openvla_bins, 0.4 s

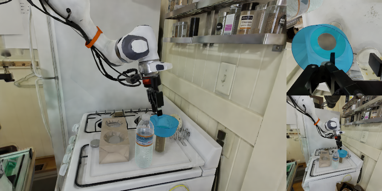R 60 71 671, 17 97 17, -25 -13 96, 60. Camera 501, 5 -94 -33

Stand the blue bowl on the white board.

129 137 130 128 128 128 176
